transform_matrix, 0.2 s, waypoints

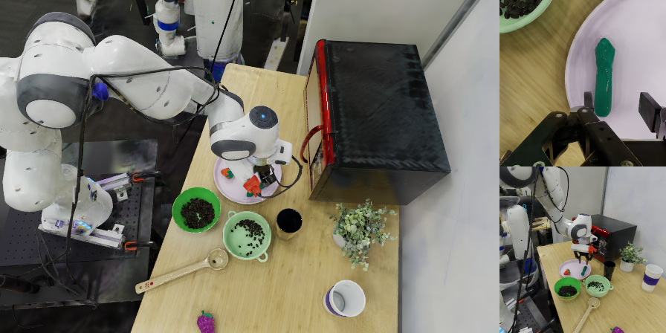R 558 52 90, 0 0 -100, -52 85 0, 50. Camera 491 -404 1056, 4 46 -89, 100 -7 1
matrix: -0.852 -0.524 -0.002 0.558 -0.524 0.852 0.001 0.052 0.002 0.002 -1.000 0.090; gripper: 0.050

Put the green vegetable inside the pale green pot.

matrix: -0.850 -0.526 -0.001 0.560 -0.526 0.850 0.002 0.050 0.000 0.002 -1.000 0.069
